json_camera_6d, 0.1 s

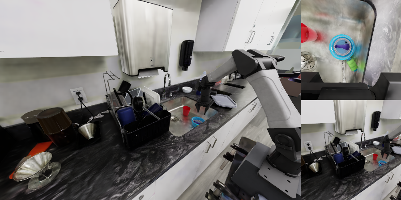R 394 96 724, 24 81 53, 67 26 -70, 45. Camera 620, -1 -88 -47
{"arm": {"position": [0.394, 0.096, 0.724], "rotation": [0.707, -0.522, 0.477, 0.665, 0.262, -0.699], "gripper": 0.045}}

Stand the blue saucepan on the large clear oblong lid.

{"arm": {"position": [0.384, 0.115, 0.734], "rotation": [0.544, -0.631, 0.553, 0.728, 0.028, -0.685], "gripper": 0.049}}
